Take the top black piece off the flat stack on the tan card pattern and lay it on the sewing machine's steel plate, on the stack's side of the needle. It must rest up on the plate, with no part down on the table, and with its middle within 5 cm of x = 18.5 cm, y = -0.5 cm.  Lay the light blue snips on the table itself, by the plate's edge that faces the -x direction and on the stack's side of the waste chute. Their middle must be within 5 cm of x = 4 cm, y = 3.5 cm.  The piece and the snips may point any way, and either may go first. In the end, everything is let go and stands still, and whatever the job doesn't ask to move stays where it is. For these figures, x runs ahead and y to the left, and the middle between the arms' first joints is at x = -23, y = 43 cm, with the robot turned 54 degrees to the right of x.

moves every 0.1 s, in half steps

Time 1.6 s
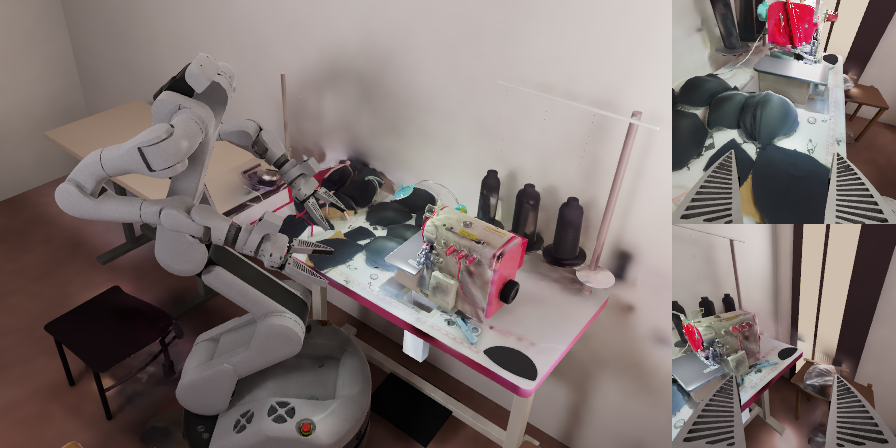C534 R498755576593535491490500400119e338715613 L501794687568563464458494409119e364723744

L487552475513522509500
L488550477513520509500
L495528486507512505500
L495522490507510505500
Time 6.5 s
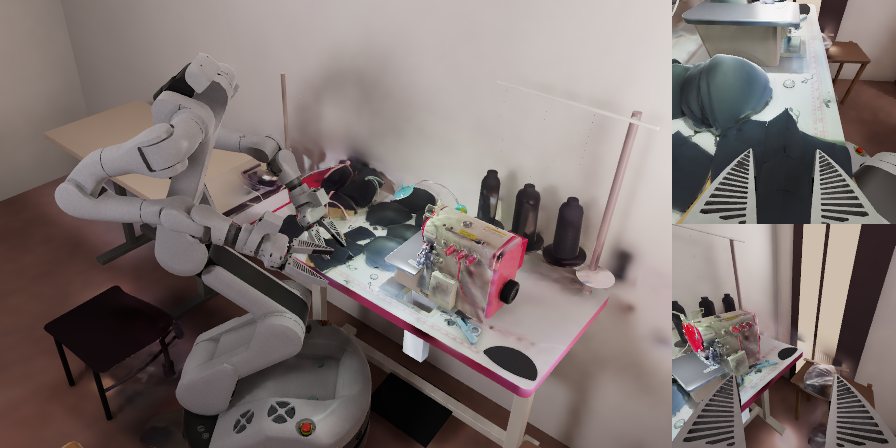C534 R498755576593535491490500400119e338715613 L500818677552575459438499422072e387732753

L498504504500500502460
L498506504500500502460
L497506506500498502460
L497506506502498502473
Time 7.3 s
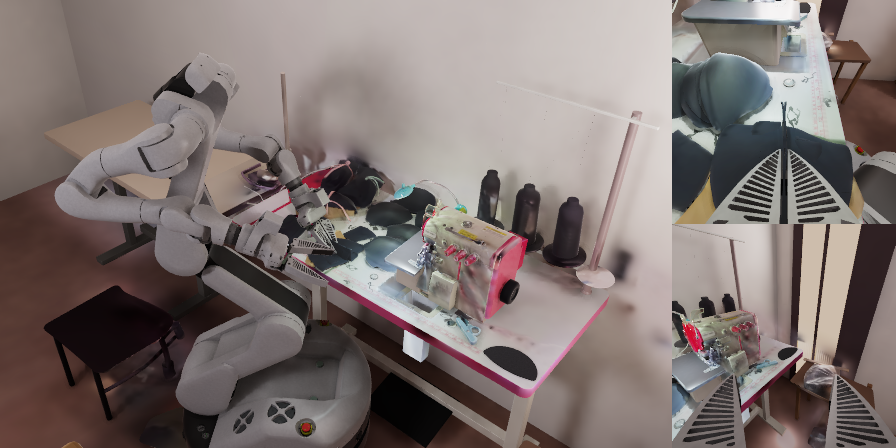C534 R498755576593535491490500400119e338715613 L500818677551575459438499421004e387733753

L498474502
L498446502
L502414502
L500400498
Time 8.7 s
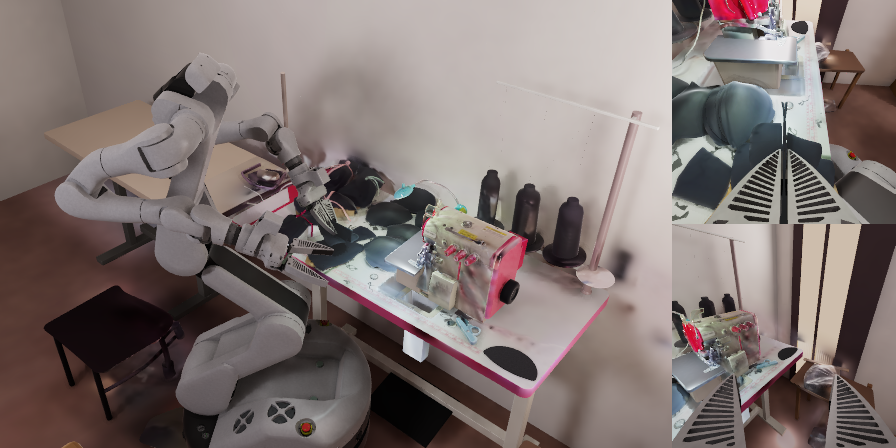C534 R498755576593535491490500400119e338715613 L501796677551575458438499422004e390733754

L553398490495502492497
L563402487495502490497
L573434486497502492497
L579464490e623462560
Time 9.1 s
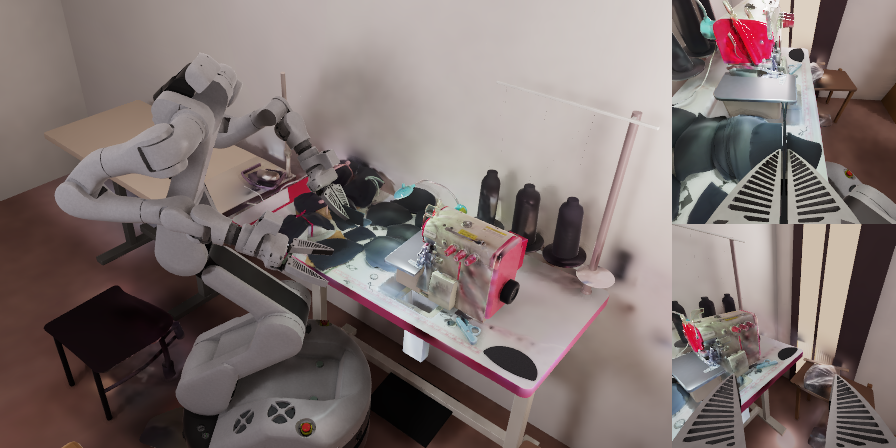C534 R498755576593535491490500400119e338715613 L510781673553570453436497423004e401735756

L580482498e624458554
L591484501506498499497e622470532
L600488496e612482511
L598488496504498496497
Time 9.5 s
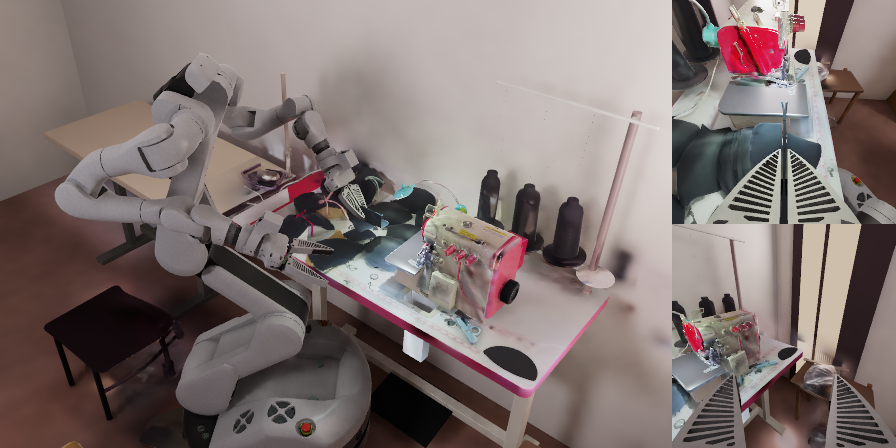C534 R498755576593535491490500400119e338715613 L525780670552572455436498423004e424731761

L564490495
L561492492
L567502487e565472505
L581500488e575462508
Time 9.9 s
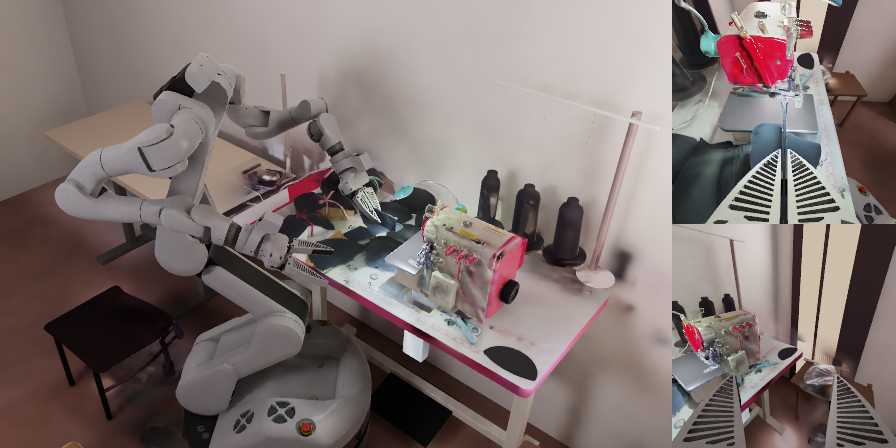C534 R498755576593535491490500400119e338715613 L536781666552572454436498423004e436729760

L585504489
L578514480
L560512482
L550514479e544476497
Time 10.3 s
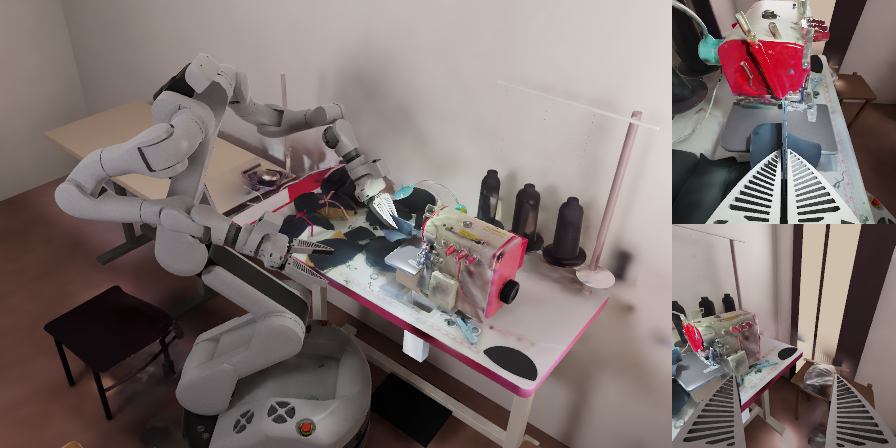C534 R498755576593535491490500400119e338715613 L548785662552572455436499423004e448726758

L542520476e540474498
L545516489
L537512492
L527512489
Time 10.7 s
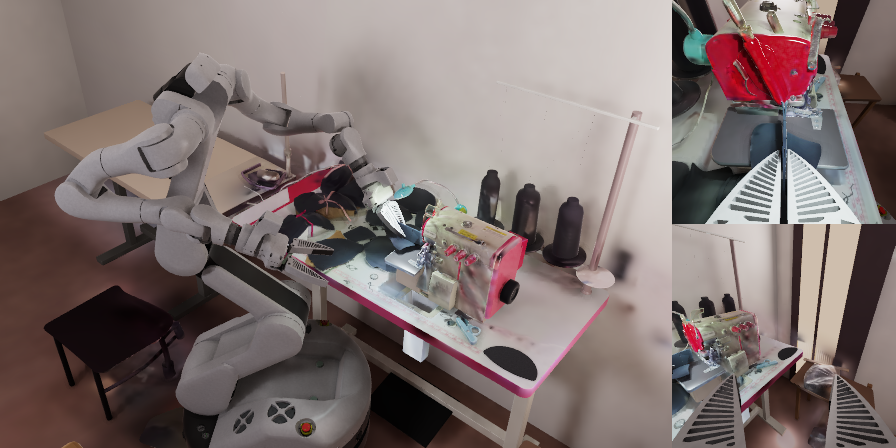C534 R498755576593535491490500400119e338715613 L554789659553572456436499423004e454724756

L521510488
L517508490e516486500
L515508492e514484503
L521504504
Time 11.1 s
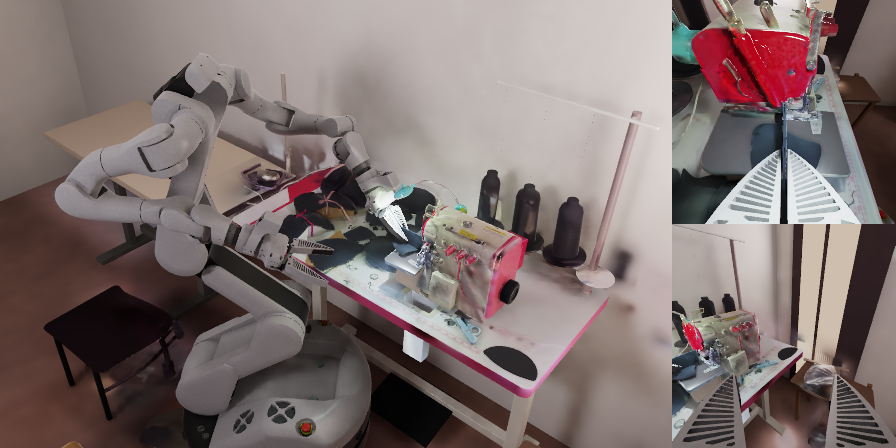C534 R498755576593535491490500400119e338715613 L556791656553572455436499423004e457723755

L516504502
L512506499
L512506495
L510506495
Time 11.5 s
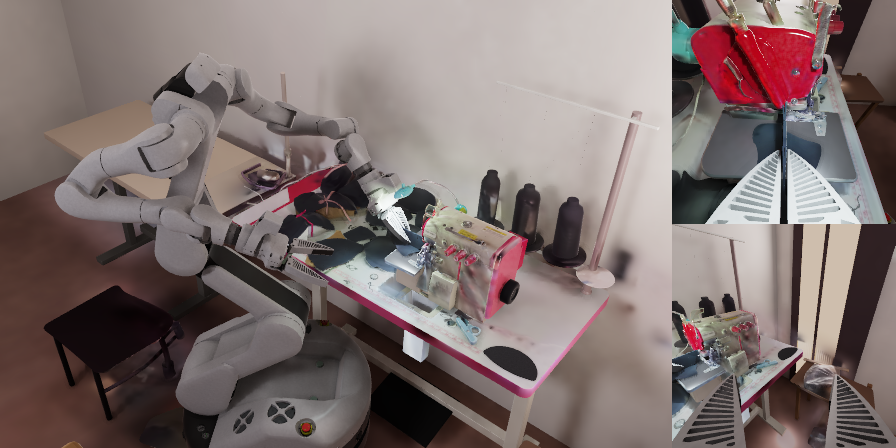C534 R498755576593535491490500400119e338715613 L557792656553572455436499423004e458723755

L508502497
L506502499e504490504
L504500502e503490506
L507498507
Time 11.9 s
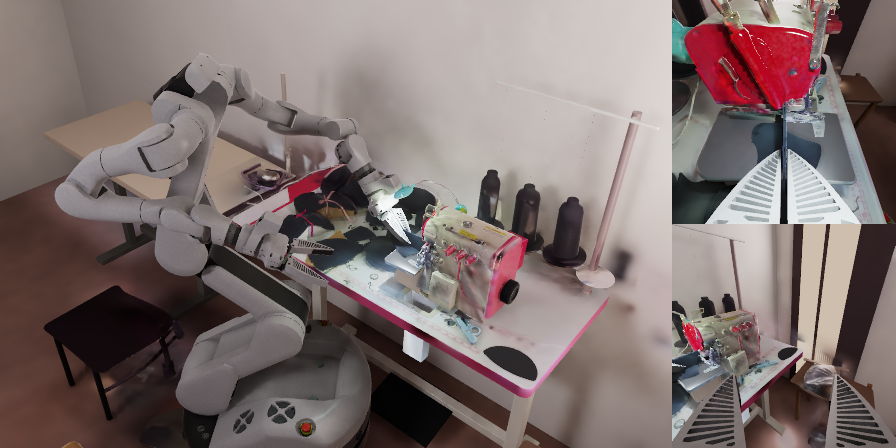C534 R498755576593535491490500400119e338715613 L557793655553572455436499423004e459722755

L507500505
L507500505
L504500504
L502500504
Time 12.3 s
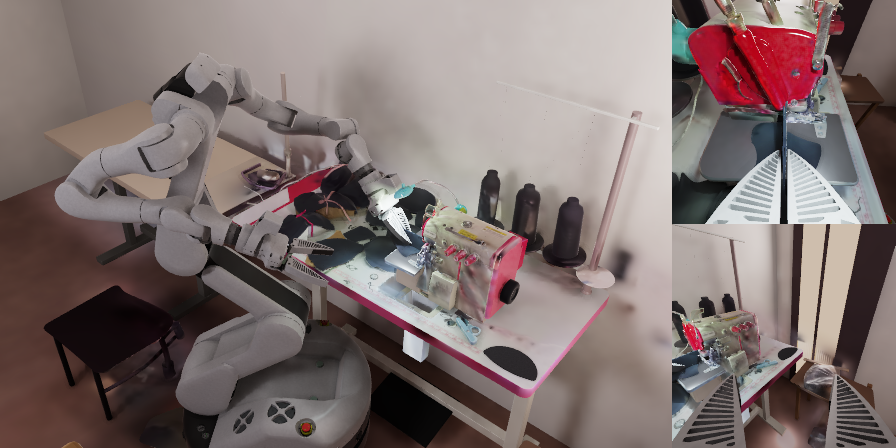C534 R498755576593535491490500400119e338715613 L558792655553572455436499423004e459722755

hold
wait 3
L502500500
L502504498
L502506498
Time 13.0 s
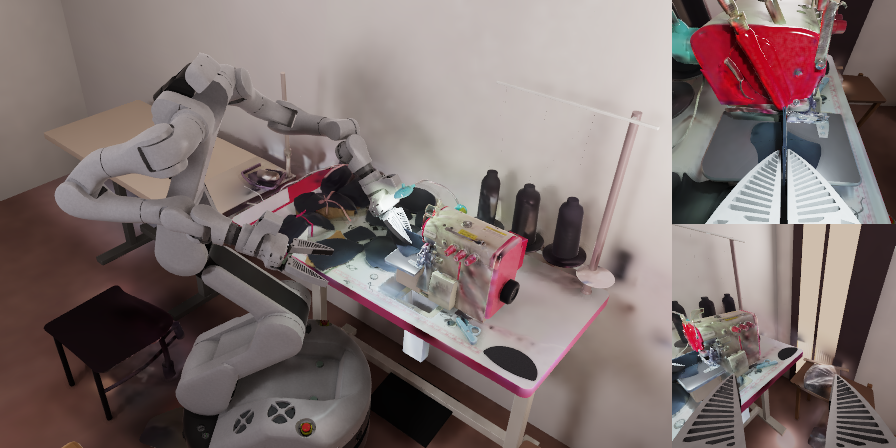C534 R498755576593535491490500400119e338715613 L558793656554572456437500423004e459722755

L500508496
L500508496
L498508496
L498506496498500500514
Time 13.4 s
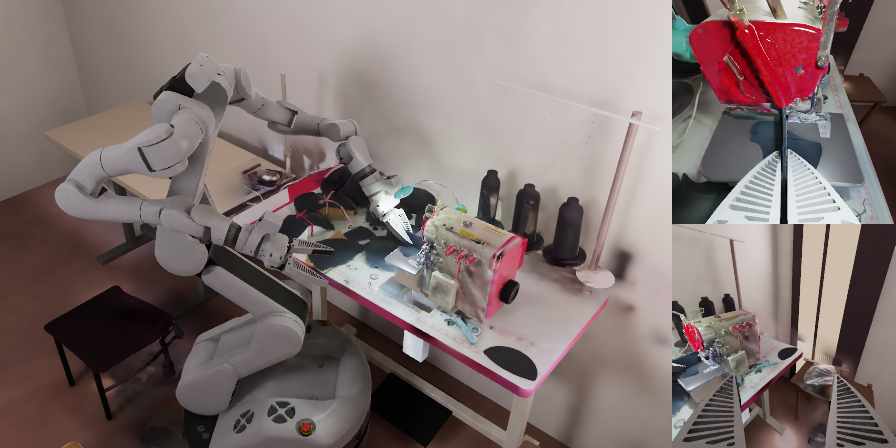C534 R498755576593535491490500400119e338715613 L559794655554572456437500422005e459722754

L498504496498500500509
L498504496498500500523
L496504496500500502516
L496504496500500502532
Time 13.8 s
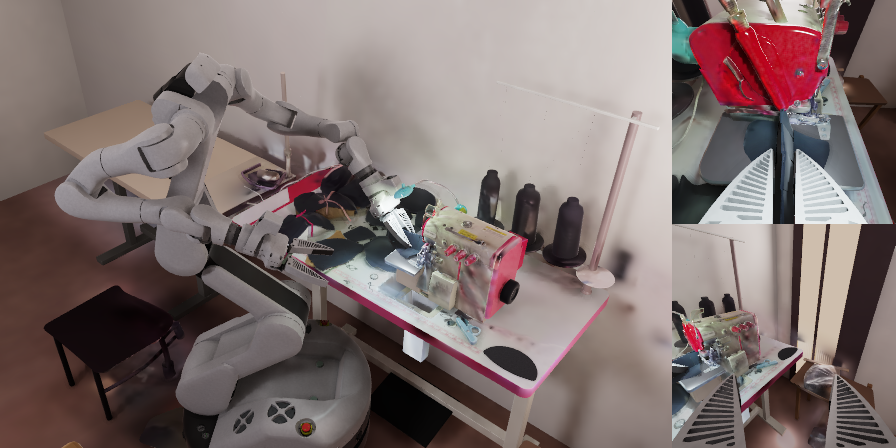C534 R498755576593535491490500400119e338715613 L559793655555571455437500422031e459722754

L496504498500502502524
L498504500500500502540e506492501
L500504500502500500530
L504504502502500500540
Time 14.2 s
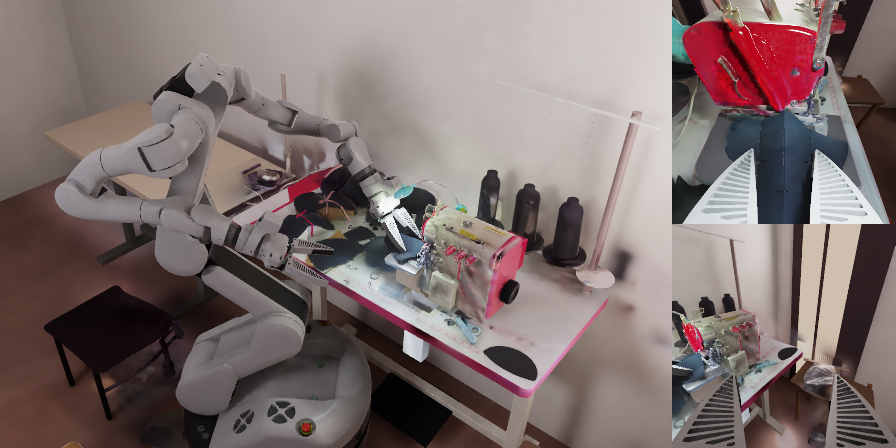C534 R498755576593535491490500400119e338715613 L559794654554571455437499423073e459721754

L504504502500500500532
L504502500500500500520
L504502496500500500506
L504502496
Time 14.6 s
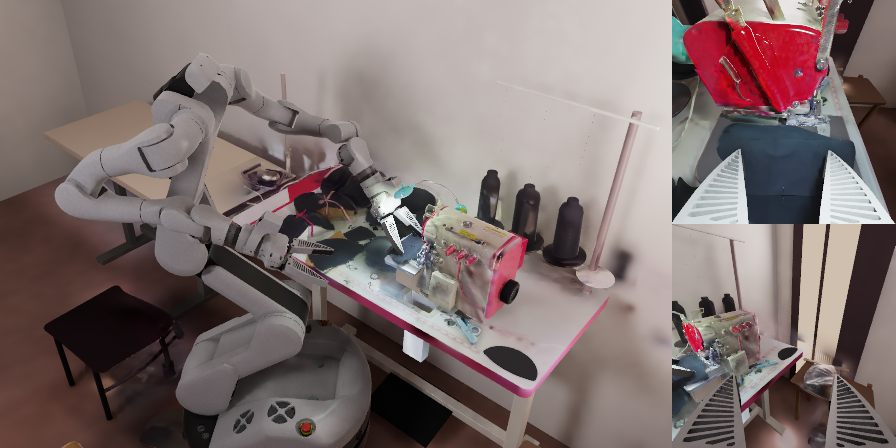C534 R498755576593535491490500400119e338715613 L560794654554571455437499423104e460721754

L504500496
hold
hold
hold
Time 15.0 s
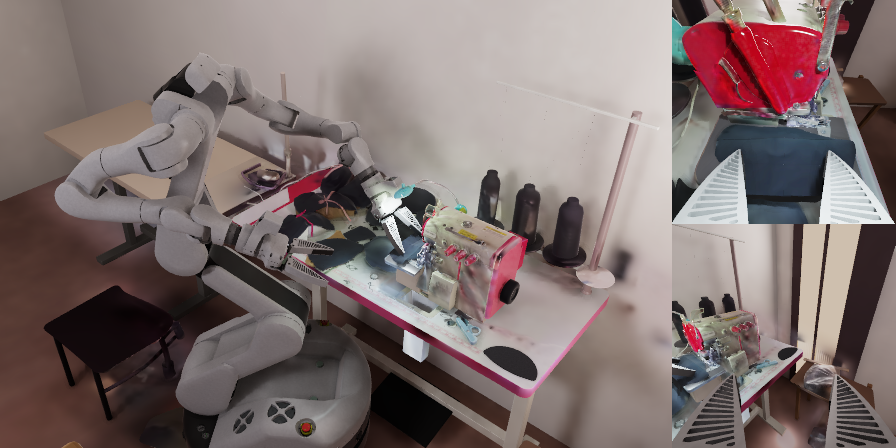C534 R498755576593535491490500400119e338715613 L560794654554571455437499422104e460721754

hold
hold
hold
hold
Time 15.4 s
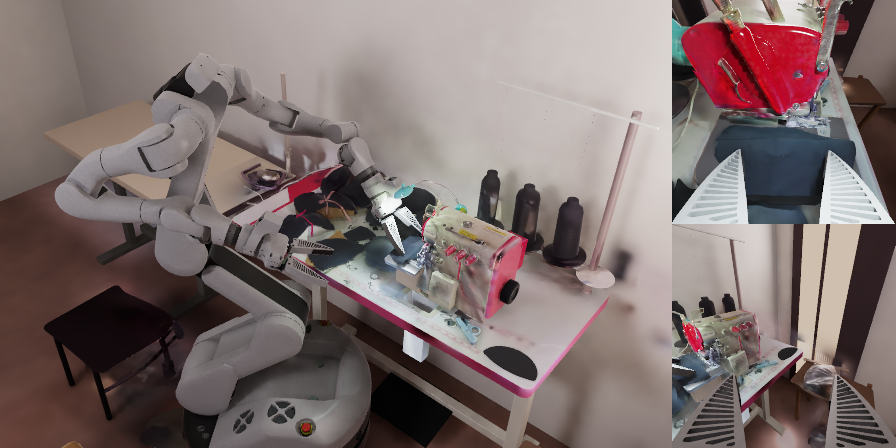C534 R498755576593535491490500400119e338717612 L560794653554571455437499423104e460721754

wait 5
R526514503498496504495 L498494502
R553530505497492506495 L498488502
R569530505495490507500 L496482504
R547516503496494502500 L500484504
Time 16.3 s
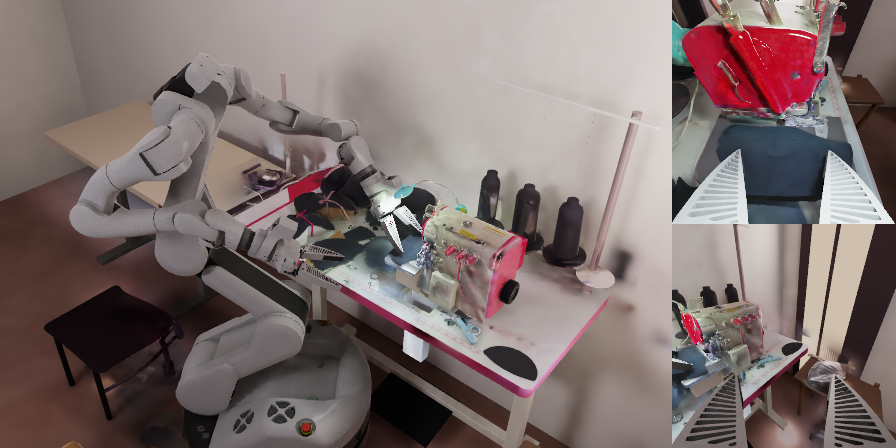C534 R506760577592539495495498400114e347730607 L559793654554572455437499423104e460721754

R548514501496494502494 L488476517
R557530502495490507494 L473466529
R569532503493490507500 L462464538
R546516501496494504500 L472482525
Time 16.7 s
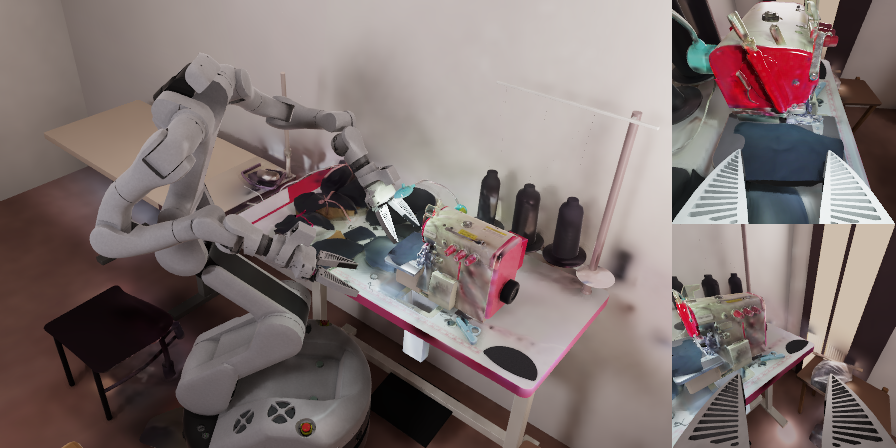C534 R516766578590543498500495400107e359742600 L555787658554571455437499423104e456718759

R547516503496494504494 L472484525
R557528504497490506494 L467470532
R569532507495488507500 L460466538e462458542
R547516505496494504500 L471484527e477466529
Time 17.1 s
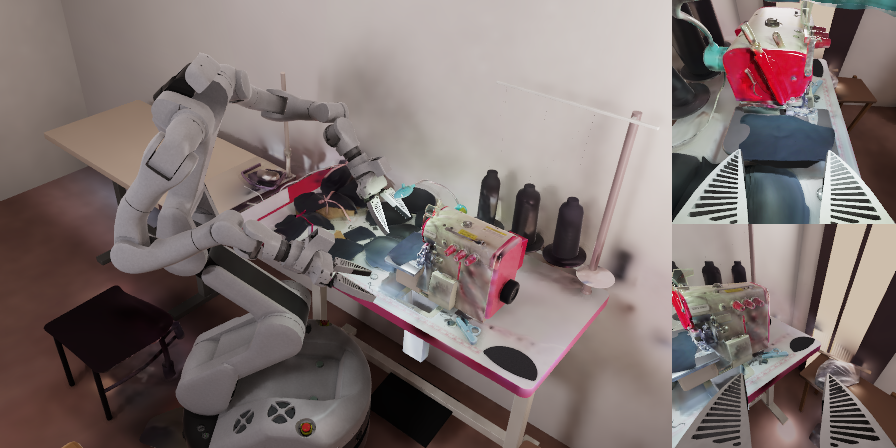C534 R526772578588547502506493400101e372750593 L548782664553572455437499423104e450713765

R547516507496494504494 L473480531
R557528504497492506494 L463468536
R569532503495490507500 L452470541
R547518503496492504500 L465486528
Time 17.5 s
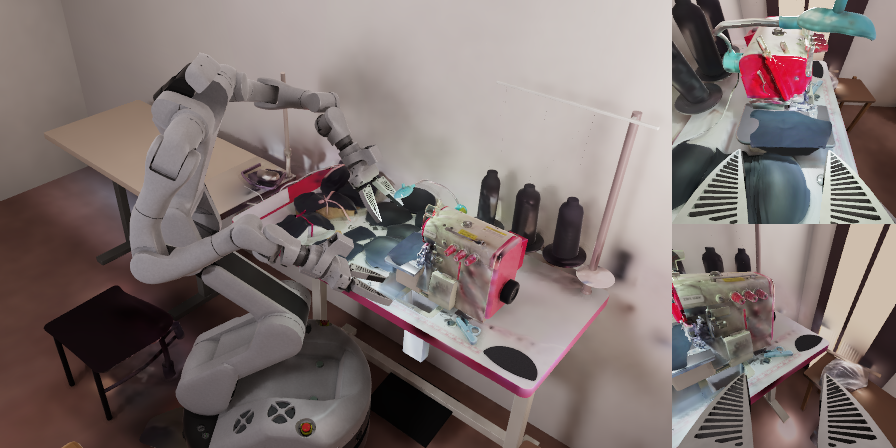C534 R536777579586551506512491401095e385754587 L542776671555571456437500422104e442705771

R545518503496492504495 L458490526
R555528506497492506495 L453474533
R567532507495490509500 L440478540e424480522
R546516501496494504500 L450500523e447508510
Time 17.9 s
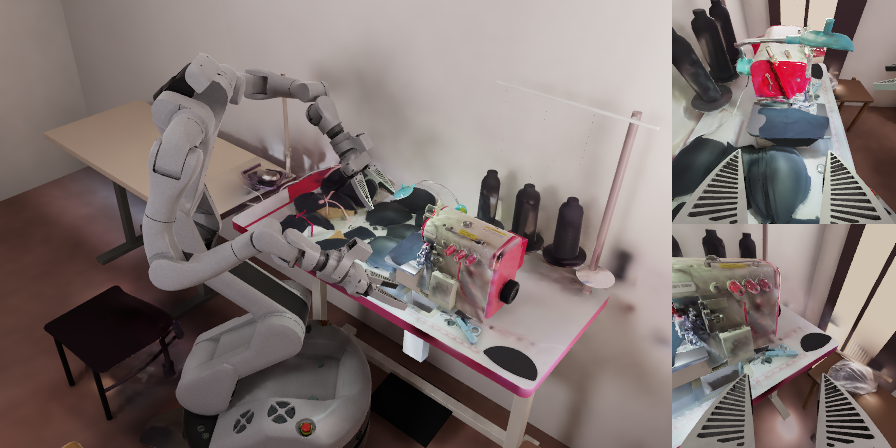C534 R546783581583555509518490402089e397756582 L535770678555570456437500422104e431699775

R546516499496494504494 L446504522
R555530506497490506494 L449480531
R569532505495490507500 L438482539
R546514501496494502500 L452498523
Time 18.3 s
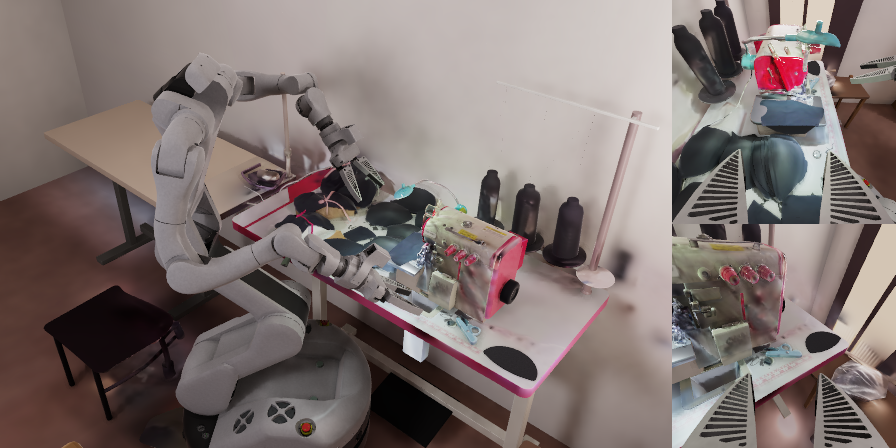C534 R556789582580559512524488404083e409755578 L527766685555571455437500422104e420701776

R548512499496494504494 L474508505e479482506
R557526504497492506494 L494502499e497474506
R570530501495490507500 L498498496
R548514497496494502500 L502496498
